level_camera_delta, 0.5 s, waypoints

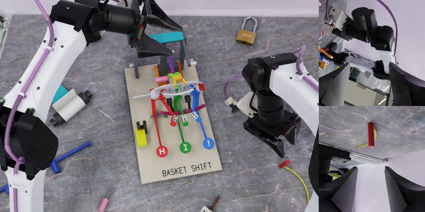R 309 766 244, 26 91 -31, 72 3 69, 43. L 21 565 429, 94 33 5, 31 -91 29, 60. Camera 868, -1 91 42, 100 1 0

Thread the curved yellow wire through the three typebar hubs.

R506505492494497495501 L500500500500500500501
